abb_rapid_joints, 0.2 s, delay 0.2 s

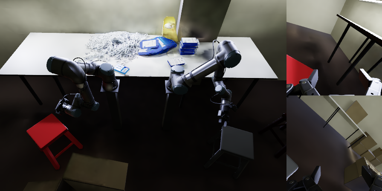R joints -178 -136 -123 -57 26 92, -358 -686 675, -92 28 -29, 0 72 70, 88. L joints 70 -139 -135 -28 23 97, -167 770 664, 53 79 -31, 82 -37 44, 87. Camera -1137 -13 1956, 65 0 -76, 1 -100 1
T_ROB_R: MoveAbsJ [-177.6,-136.0,-122.6,-56.7,26.4,91.5], vmax, fine, tool0;
T_ROB_R: g_MoveTo 87.6;
T_ROB_L: MoveAbsJ [69.5,-138.8,-134.9,-27.9,23.3,96.6], vmax, fine, tool0;
T_ROB_L: g_MoveTo 87.5;

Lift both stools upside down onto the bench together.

T_ROB_R: MoveAbsJ [-177.9,-161.5,-116.6,-56.3,10.9,118.2], vmax, fine, tool0;
T_ROB_L: MoveAbsJ [69.7,-168.4,-124.9,-32.2,5.4,120.7], vmax, fine, tool0;
